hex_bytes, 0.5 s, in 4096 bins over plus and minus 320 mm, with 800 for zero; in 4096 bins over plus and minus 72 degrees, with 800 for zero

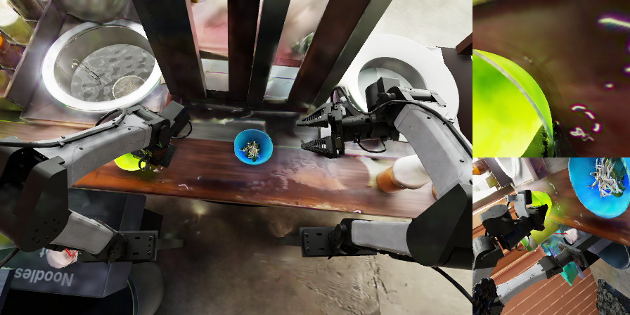R 178 533 246, -90 44 6, 36 80 -48, 72. L -238 688 238, -37 93 9, 89 38 -26, 5. Camera 730, 2 94 33, 100 -2 0

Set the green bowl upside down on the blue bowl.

8008008008008008003CE8037E67B480180B7FDFFF
